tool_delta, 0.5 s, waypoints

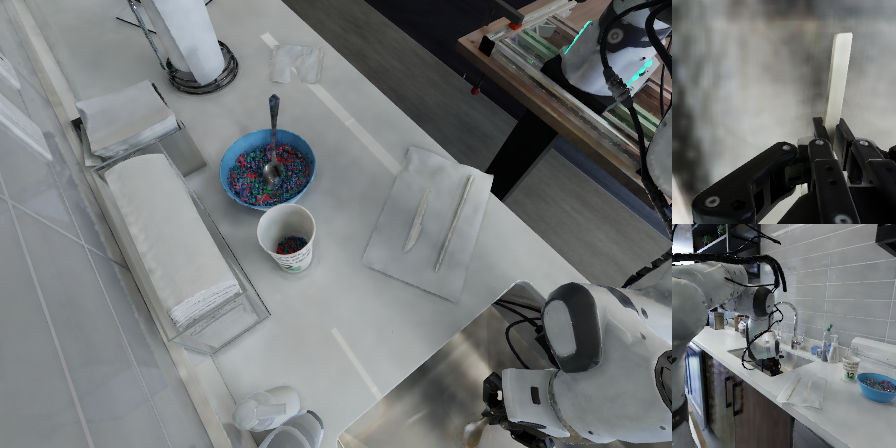R 278 698 -38, -18 98 -11, 57 1 -82, 11. Camera 739, 0 90 45, 100 0 0

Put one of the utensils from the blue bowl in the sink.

R499508514499495497489
